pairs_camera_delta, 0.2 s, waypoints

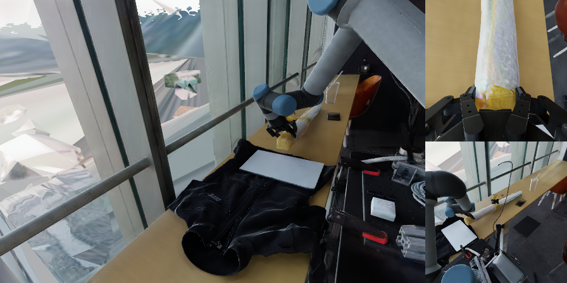R 361 -20 1009, 56 65 51, 75 -16 -64, 55. Camera 510, -9 -90 -42

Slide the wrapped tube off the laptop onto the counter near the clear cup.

position x=+9 y=-4 z=+14 rotation rx=+0.0 ry=-0.4 rz=-0.2 grip=-40
